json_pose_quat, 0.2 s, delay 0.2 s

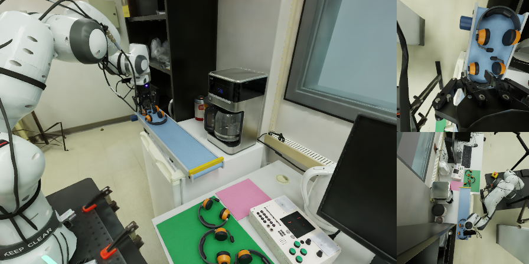R 581 447 264, 0 3 -100, 100 -2 0, 50. Camera 106 -503 697, 59 64 -50, 73 -68 -1
{"arm": {"position": [0.581, 0.447, 0.264], "rotation": [0.012, -0.713, -0.701, -0.010], "gripper": 0.050}}

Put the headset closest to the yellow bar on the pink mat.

{"arm": {"position": [0.580, 0.444, 0.262], "rotation": [0.000, -0.713, -0.701, -0.003]}}
